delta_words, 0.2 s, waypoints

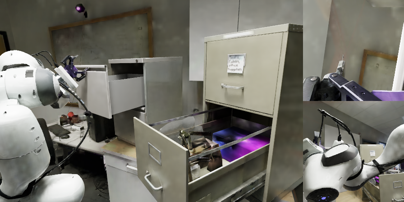R -409 -1 1073, 56 -55 62, 38 84 40, 83. Camera 674, -1 23 97, 100 4 0

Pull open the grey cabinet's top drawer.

R left 4 near 11 tipnear 3 tipleft 3 close 1
